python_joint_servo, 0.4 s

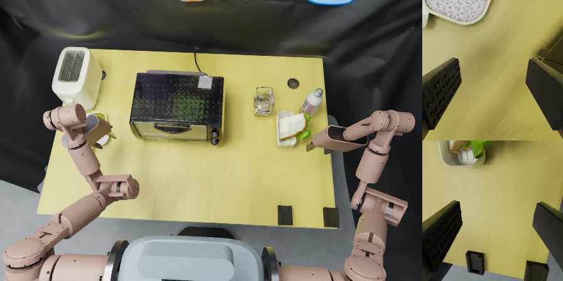R joints -52 61 99 -94 42 133 6, 461 -423 152, 5 23 -97, -3 -97 -23, 68. L joints -128 -107 78 -106 15 131 -26, 465 399 118, 17 -16 -97, 61 -76 23, 61. Camera 59 -40 1277, 35 2 -94, 5 -100 0
right.servo_j([-0.910, 1.070, 1.731, -1.642, 0.725, 2.321, 0.107])
right.gripper.move(0.068)
left.servo_j([-2.232, -1.865, 1.360, -1.850, 0.261, 2.292, -0.458])
left.gripper.move(0.061)

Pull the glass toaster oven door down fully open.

right.servo_j([-0.909, 1.037, 1.969, -1.186, 0.909, 2.027, -0.088])
right.gripper.move(0.067)
left.servo_j([-2.146, -1.813, 0.949, -1.906, -0.329, 2.055, -0.260])
